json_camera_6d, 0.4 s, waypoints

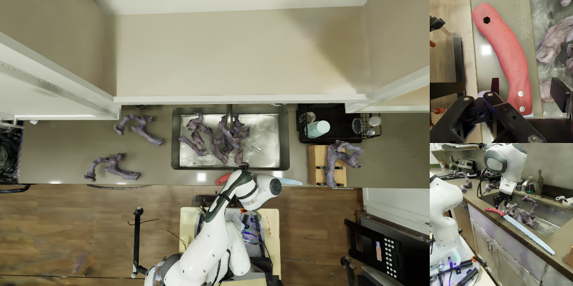R 125 192 1070, -35 5 94, 9 -99 8, 61. Camera 1150, -6 -10 -99
{"arm": {"position": [0.125, 0.192, 1.070], "rotation": [-0.933, -0.111, -0.342, 0.087, -0.993, 0.085], "gripper": 0.061}}

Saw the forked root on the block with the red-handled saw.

{"arm": {"position": [0.125, 0.194, 1.092], "rotation": [-0.931, -0.113, -0.346, 0.088, -0.992, 0.088], "gripper": 0.060}}
